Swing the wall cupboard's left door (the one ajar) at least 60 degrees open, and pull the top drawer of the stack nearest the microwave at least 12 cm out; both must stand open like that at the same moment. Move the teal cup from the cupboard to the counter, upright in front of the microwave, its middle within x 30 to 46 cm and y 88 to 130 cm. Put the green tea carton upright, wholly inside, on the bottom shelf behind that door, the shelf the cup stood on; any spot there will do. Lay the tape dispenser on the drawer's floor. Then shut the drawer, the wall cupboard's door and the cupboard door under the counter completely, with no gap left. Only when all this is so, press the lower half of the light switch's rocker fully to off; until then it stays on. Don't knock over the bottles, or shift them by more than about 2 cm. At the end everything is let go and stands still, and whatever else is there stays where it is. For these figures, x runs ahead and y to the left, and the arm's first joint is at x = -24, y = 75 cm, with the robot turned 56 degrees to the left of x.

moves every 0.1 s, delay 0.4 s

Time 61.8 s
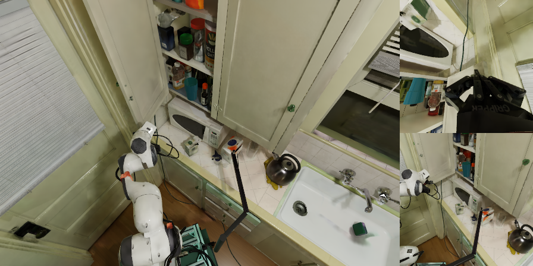C554 R420748436483565574402499478000e459708275

hold
hold
hold
hold
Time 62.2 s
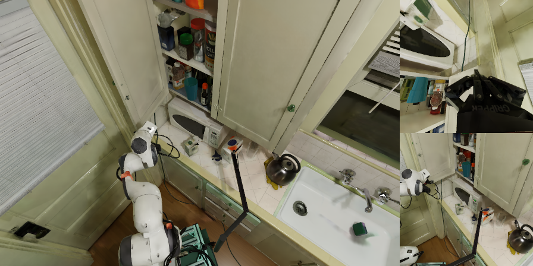C554 R422747437484565574402500480000e458708275

hold
hold
hold
hold
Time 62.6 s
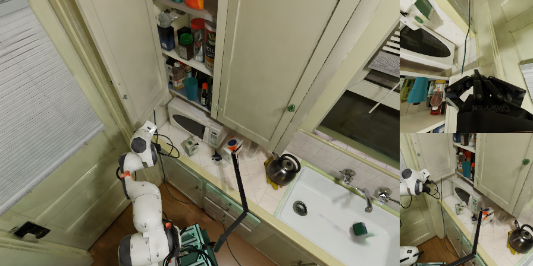C554 R422747437485565574402500480000e458708276

hold
hold
R514496512503506499540
R528492526507513498540
